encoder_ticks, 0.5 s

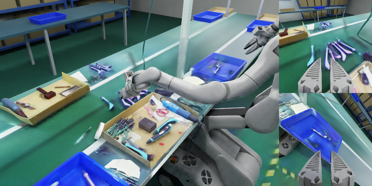R joints -141 -30 68 -154 -13 -54 73, 286 -522 195, 56 -14 -82, 49 -74 46, 40. L joints 54 36 7 -70 -1 44 -51, 717 353 66, 62 -34 -70, -48 -88 -1, 35. Camera -33 1182 792, 52 -67 -53, -79 -61 0
440,1702,2827,299,1897,1434,2874,40,2662,2457,2129,1250,2036,2545,1465,35

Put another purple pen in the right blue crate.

440,1702,2827,299,1897,1434,2874,42,2600,2399,2169,1424,2053,2430,1500,37
